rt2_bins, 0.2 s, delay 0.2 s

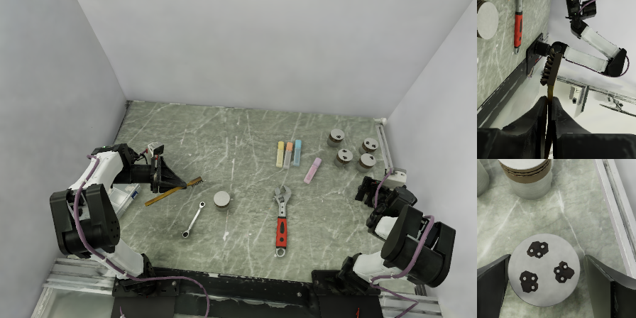R 301 -460 33, 87 -25 -42, -27 -96 1, 76. L 252 193 189, 13 -96 -26, 17 -24 96, 6. Camera -109 26 901, 53 0 -85, -1 -100 0

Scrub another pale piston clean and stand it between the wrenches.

0 128 128 127 128 128 128 35 128 128 128 128 128 128 255
